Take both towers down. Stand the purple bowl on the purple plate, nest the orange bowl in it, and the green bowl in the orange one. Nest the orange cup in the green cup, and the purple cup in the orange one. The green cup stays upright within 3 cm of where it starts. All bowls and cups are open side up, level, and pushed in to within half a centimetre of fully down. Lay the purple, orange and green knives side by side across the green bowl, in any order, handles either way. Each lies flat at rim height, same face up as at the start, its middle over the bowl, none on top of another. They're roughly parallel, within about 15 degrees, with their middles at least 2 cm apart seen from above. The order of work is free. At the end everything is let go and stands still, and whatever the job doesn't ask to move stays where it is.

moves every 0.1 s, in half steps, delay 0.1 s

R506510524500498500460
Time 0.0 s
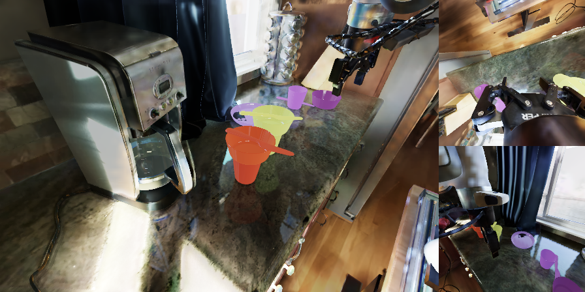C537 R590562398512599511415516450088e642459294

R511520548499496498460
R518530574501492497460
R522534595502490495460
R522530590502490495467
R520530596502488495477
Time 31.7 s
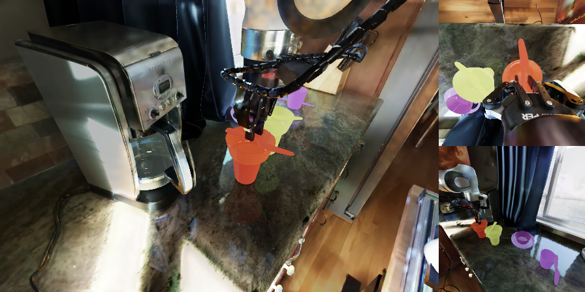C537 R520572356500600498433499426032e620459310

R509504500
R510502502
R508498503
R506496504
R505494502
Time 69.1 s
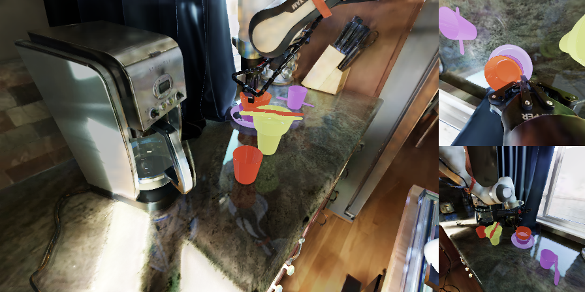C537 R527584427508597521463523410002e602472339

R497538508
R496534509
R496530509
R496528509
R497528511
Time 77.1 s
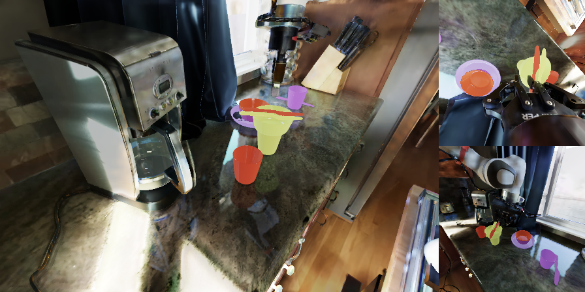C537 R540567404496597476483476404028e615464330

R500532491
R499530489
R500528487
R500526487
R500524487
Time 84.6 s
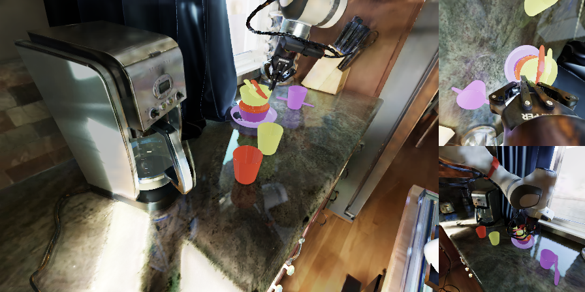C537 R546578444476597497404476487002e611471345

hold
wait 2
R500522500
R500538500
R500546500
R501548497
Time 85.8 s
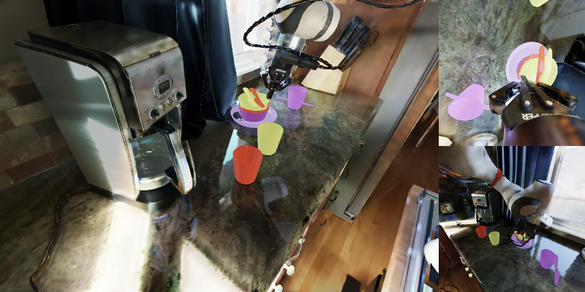C537 R546588445477597497403477490002e609475349

R502520490
R502522490
R502516490
R502510490
R502504490
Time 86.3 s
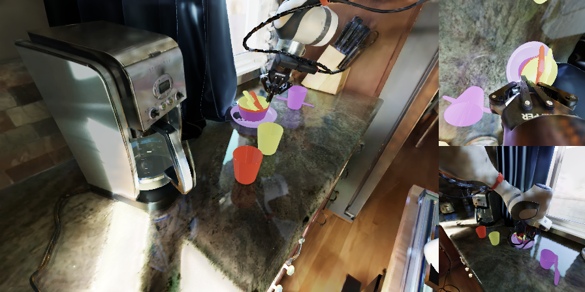C537 R546591445477597497403477490002e609475350

R502502490
R502502490
R502500490
R502500490
R504500491
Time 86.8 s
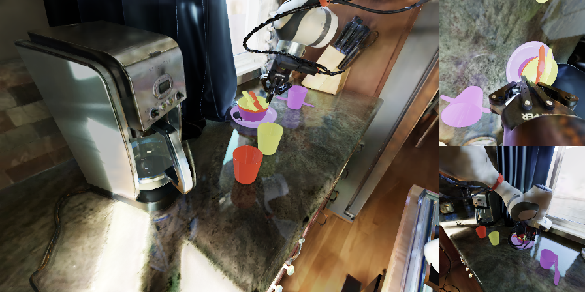C537 R546591445476597498404476488002e609475350

R504500491
R506500495
R505500497
R504500500
hold
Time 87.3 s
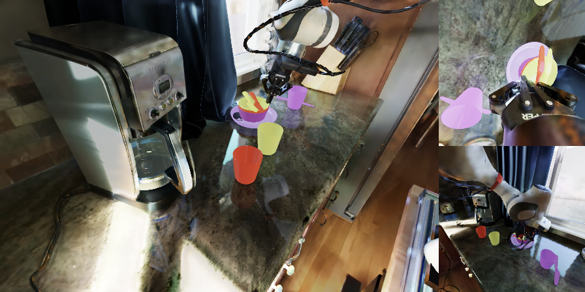C537 R546591444476597497404476488002e609475349

hold
hold
R501500502500500500520
R501498502500500500520
R501498502500500500519
R499496503500500500509
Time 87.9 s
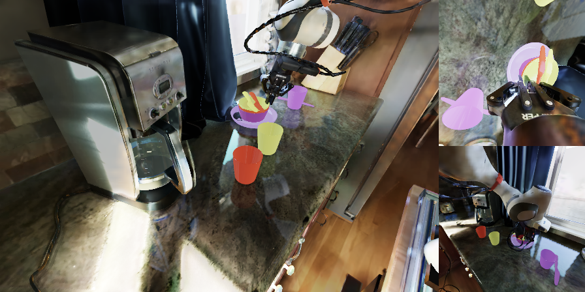C537 R546592443476597497404476488017e609475349

R497470499
R500448496
R493436470501492497500
R485434445500488496500
R485450440500486496500
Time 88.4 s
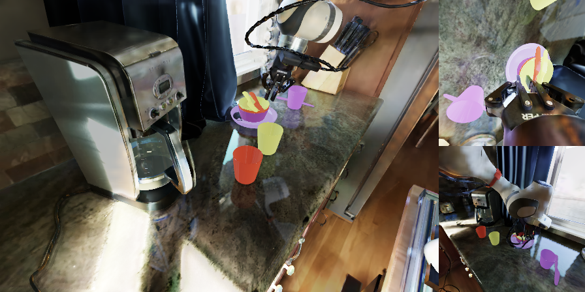C537 R546586442475597497404475487022e610473347

R484464425503484492500
R484474416503480489500
R489482427503482489500
R488482421503480489500
R488480419504478491500
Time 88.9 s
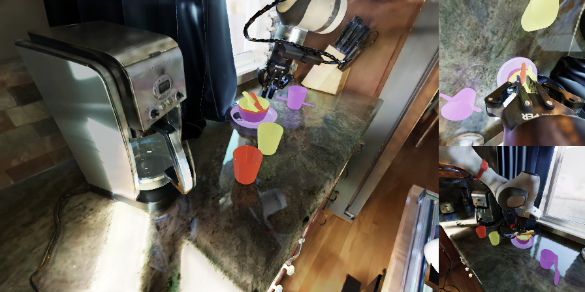C537 R540580430477597495406477476022e612468339

R493484429504480491500
R490484424506478490500
R488484421506476490500
R489486431506478490500
R487486426506476490500
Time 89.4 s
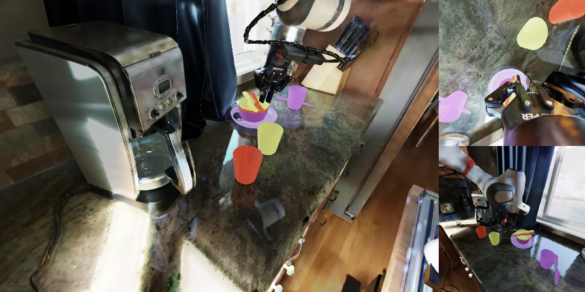C537 R536578416481598494409480463022e614465332

R487486421508474489500
R490488433506478490500
R488488428506476490500
R487488426508474489500
R490490437506476490500
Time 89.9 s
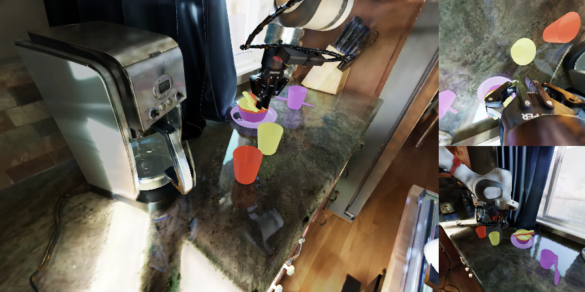C537 R531576402486599494415485450022e615462325

R487490430506474490500
R486490424506472490500
R488490437506478490500
R487492430508476489500
R485492427508476489500
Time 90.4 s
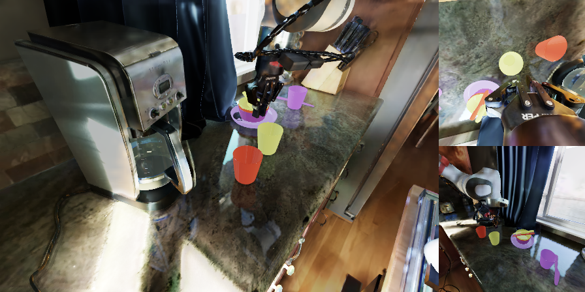C537 R527576386491599495424490435022e616461320

R489494438507480492500
R484494434507478492500
R484496430507478492500
R486496442507480492500
R484498438507482492500
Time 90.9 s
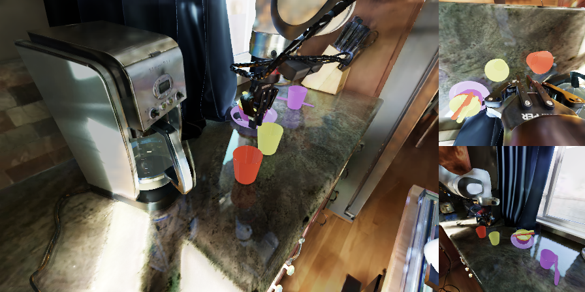C537 R523576374494600496433493426022e617460316

R486500442507484492500
R485500445507486492500
R491498460506490495500
R492502471506494495500
R494504479506496495500
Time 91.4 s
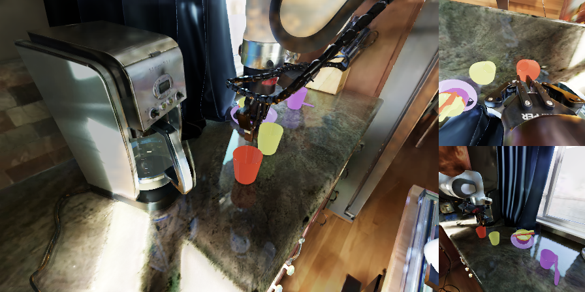C537 R519578362498600497442496418022e616460314

R494508483507496496500
R492508484507498496500
R491508487505498497500
R487508489506498499500
R486508491506498499500
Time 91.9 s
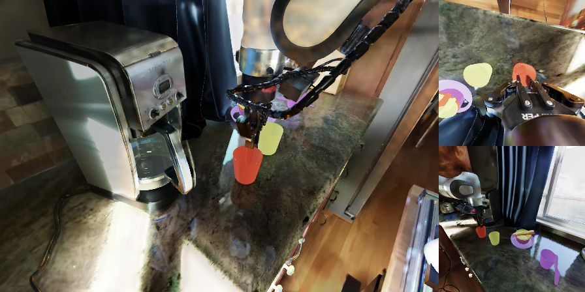C537 R520580358500600497445497417022e616460313

R485508492506498499500
R484508495506500499500
R484506499506502499500
R484504504507502501500
R483504506505502502500
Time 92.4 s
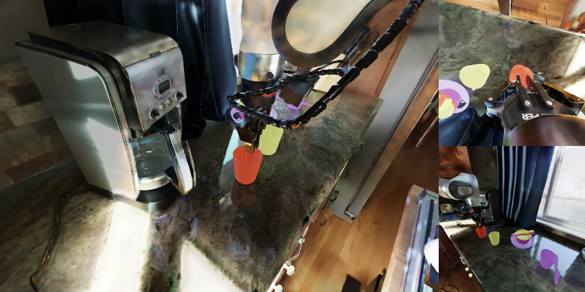C537 R519581355501600498447498415022e616460313

R484502508
R486502507
R486502507
R488502506
R489502505
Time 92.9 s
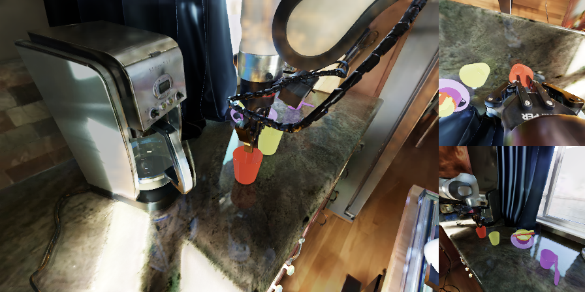C537 R518581356500600499446499416022e616460313

R493500504
R494500505
R496498505
R496498505
R498498501
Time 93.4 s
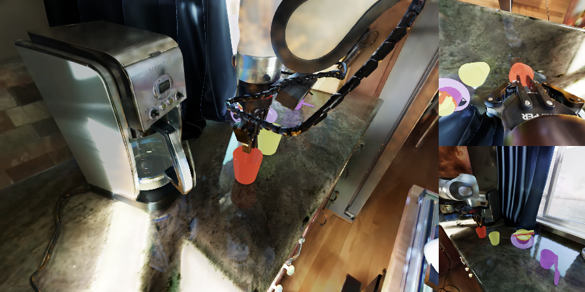C537 R518581356500600500446500416022e615460313

hold
hold
hold
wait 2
R502504499499500498540
R502508499499500498540
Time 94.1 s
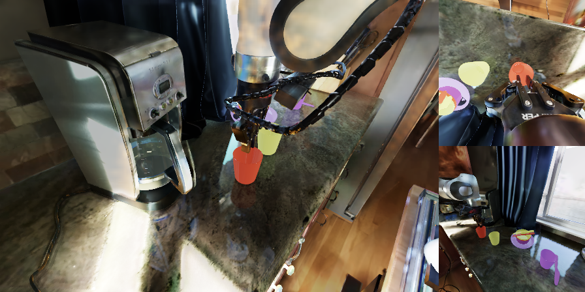C537 R517581356499600500446500416023e615460314

R502514499499500498540
R502516499499500498540
R500518500500500500540
R498518501500500500535
R496522502501500502526
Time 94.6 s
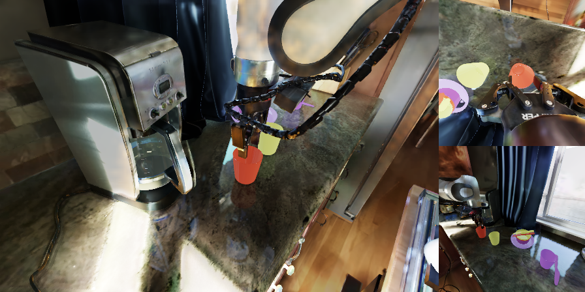C537 R518584356501600499446500416071e613461315

R496526502501502502517
R496526502501502502507
R498526501
R498524501
R500524500
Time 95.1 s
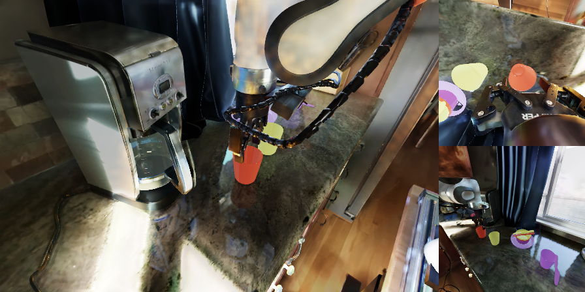C537 R517587356501600499446500416088e611461316

R501522502
R501516502
R503512501
R503506501
R502504499
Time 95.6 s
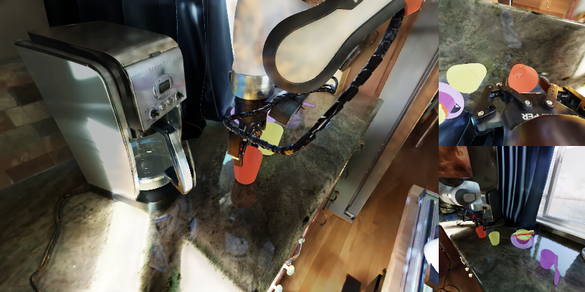C537 R517590356501600498446499416088e610462318

R502504499
R502504499
R504504498
R506502499
R504500500
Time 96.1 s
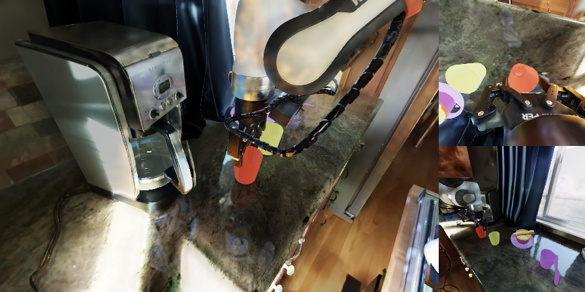C537 R517591356500600499446499416088e610462318

R504498500
R503496501
R503496501
R503496501
R503496501
R503496501
R503496501
hold
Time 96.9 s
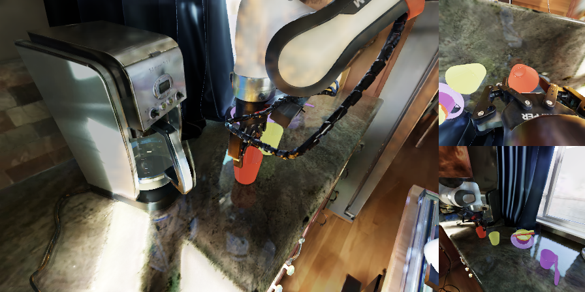C537 R517591356500600499446500416088e610462318

hold
hold
hold
hold
R500500500500500500460
R500500500500500500460
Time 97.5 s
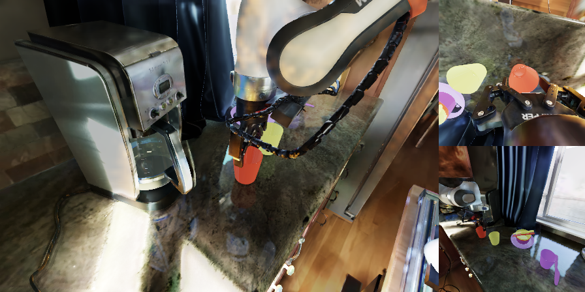C537 R517590356500600500446500416087e611462317

R500500500500500500460
R500500500500500500460
R502476499500500500460
R500450500500500500460
R506420508
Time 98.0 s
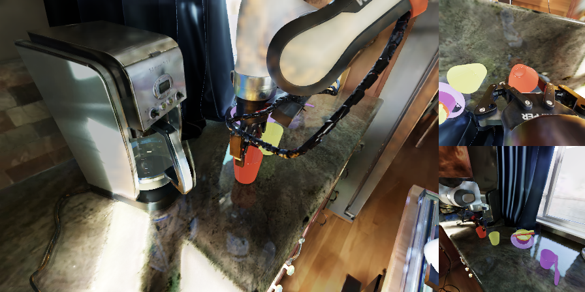C537 R517589356500600500446500416076e612461316

R512396514
R520388530
R525392541
R534406552494496501490
R537420560494496501490
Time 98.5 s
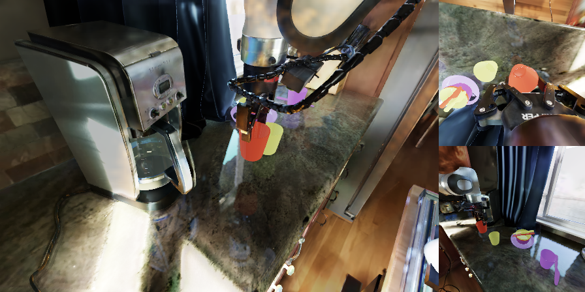C537 R522571364501600503445503417076e619459311

R540438565492496502490
R538450566492496502490
R527464549490496503490
R524476546490496503490
R522484543492496502490
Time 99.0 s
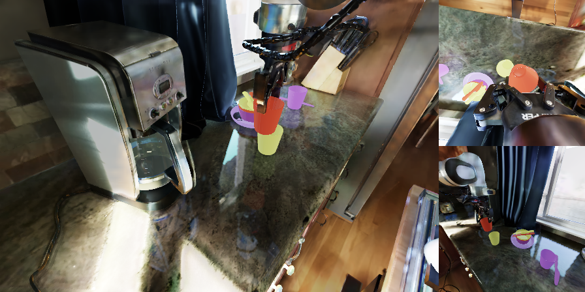C537 R531563377501600504444503417076e624458309

R519488542492496502490
R511490530492496502490
R507498523492496502490
R503506519492496502490
R499512516492496502490
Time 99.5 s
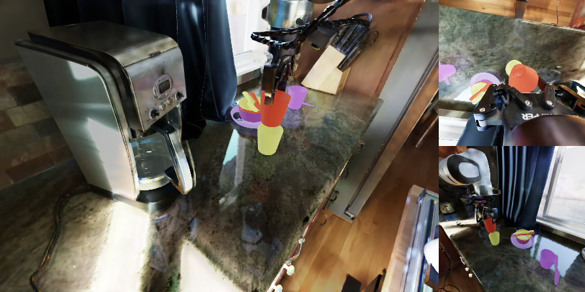C537 R536562383501600503444503417076e625458310

R498516514492496502490
R496520513492496502490
R496520513494496501490
R494520514495496503490
R492520515495494503490
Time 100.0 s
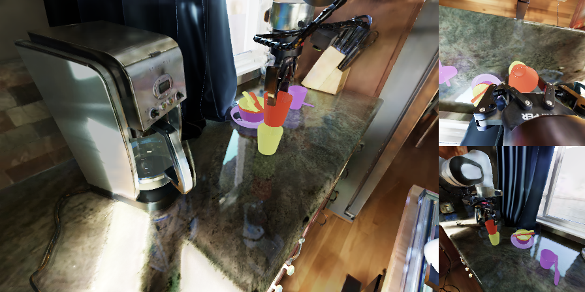C537 R538564385502600502444502417076e624458311

R491516514495494503490
R489514513496496505490
R487510509496496505490
R484508508497496504490
R485508506497496504490
